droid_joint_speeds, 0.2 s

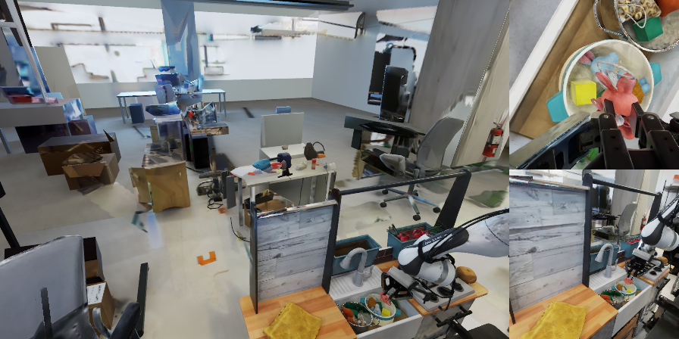R joints -36 65 21 -102 -4 162 33, 596 -88 25, 9 32 -94, 82 52 25, 19. Camera 4 646 972, 89 -21 -41, -23 -97 0

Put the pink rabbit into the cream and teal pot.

[0.01, 0.12, -0.02, 0.10, -0.02, 0.01, -0.02, 1.00]
